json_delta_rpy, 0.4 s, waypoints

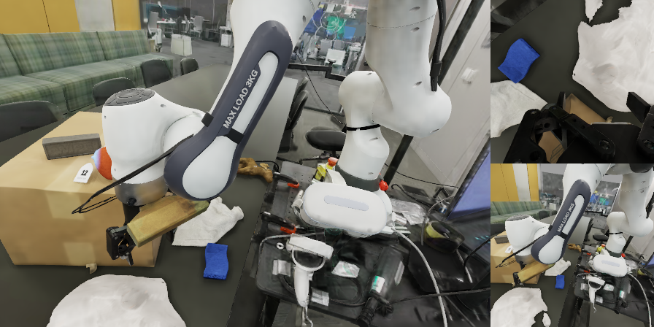R 423 355 185, -2 -1 -100, 48 88 -2, 84. Camera 192 656 651, 16 -84 -52, -95 -27 15

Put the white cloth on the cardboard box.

{"arm": {"position": {"x": -46.1, "y": -175.5, "z": -13.1}, "rotation": {"roll": 0.5, "pitch": -1.6, "yaw": 7.1}}}
